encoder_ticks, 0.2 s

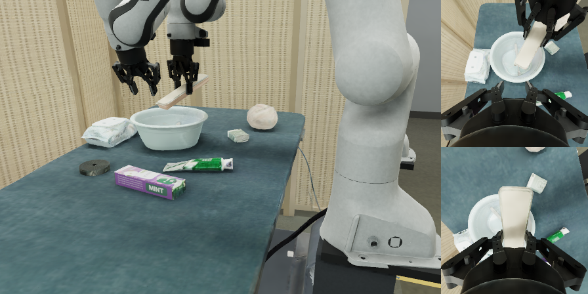R joints 17 11 -9 -121 4 132 76, 563 -169 189, 0 3 -100, -90 44 1, 48. L joints -11 21 -8 -106 -30 133 44, 616 -15 212, 3 -44 -90, -100 -6 0, 51. Camera 31 943 433, 32 -88 -34, -94 -34 -1
2236,2171,1945,669,2096,3550,2915,48,1928,2291,1962,836,1706,3563,2550,51

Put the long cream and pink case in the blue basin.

2237,2272,1935,779,2080,3523,2995,8,1928,2291,1962,836,1706,3564,2550,51
